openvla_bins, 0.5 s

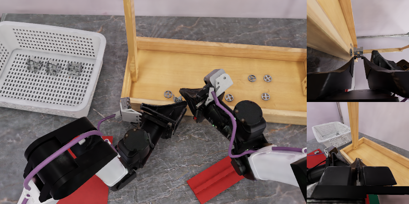R 79 -27 812, -65 -66 38, 76 -58 30, 0. L 73 15 857, 48 -76 44, 3 -49 -87, 31. Camera 841, 0 -47 -88

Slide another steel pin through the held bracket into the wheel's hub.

128 128 128 128 128 128 0 128 128 128 128 128 128 0
